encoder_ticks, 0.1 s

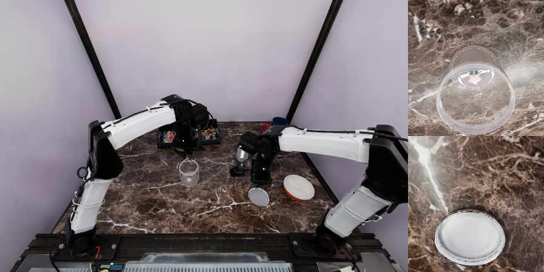R joints 47 91 66 -65 1 -36, 195 -211 86, -1 -1 -100, 98 -18 -1, 18. L joints -51 126 129 -90 -1 -39, 276 69 158, 3 -4 -100, -21 -98 3, 21. Camera -173 2 651, 76 0 -64, 0 -100 0
2586,3088,2799,1309,2054,1641,18,1469,3484,3520,1020,2040,1606,21

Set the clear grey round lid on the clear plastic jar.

2588,3084,2792,1311,2054,1643,15,1469,3484,3520,1020,2040,1606,17
